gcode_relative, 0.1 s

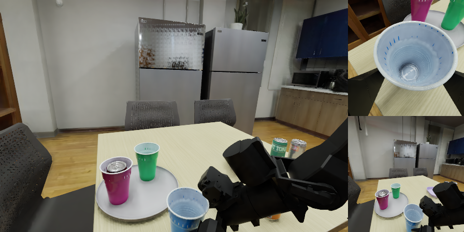R 272 256 76, 56 52 -65, 68 -73 1, 85. Camera 19 425 393, 88 -39 -26, -40 -92 3

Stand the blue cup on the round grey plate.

G91 G1 X1.0 Y0.5 Z-1.1 A0.0 B0.0 C0.0 S85.3
